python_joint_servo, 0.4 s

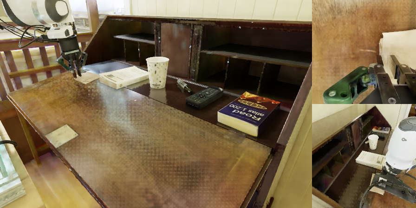R joints 3 11 20 -148 -20 162 132, 411 197 21, 7 0 -100, 100 0 7, 18. Camera 83 -642 289, 63 63 -45, 71 -71 -1
arm.servo_j([0.048, 0.186, 0.351, -2.586, -0.345, 2.821, 2.296])
arm.gripper.move(0.018)

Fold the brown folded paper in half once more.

arm.servo_j([0.034, 0.119, 0.381, -2.605, -0.279, 2.781, 2.249])
arm.gripper.move(0.040)
